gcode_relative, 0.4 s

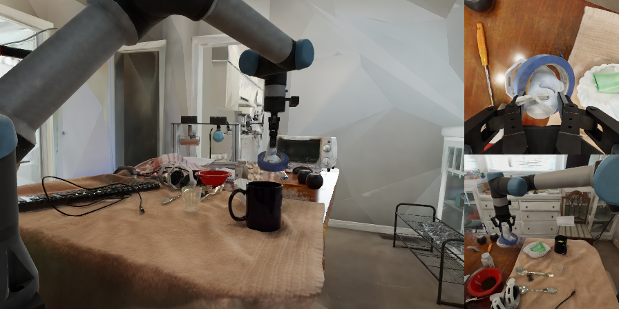R 766 47 174, -1 0 -100, -84 -53 1, 40. Camera -11 -417 205, 76 64 -9, 64 -77 3

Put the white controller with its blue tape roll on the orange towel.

G91 G1 X-4.2 Y2.1 Z0.2 A0.0 B0.0 C-1.0 S0.4
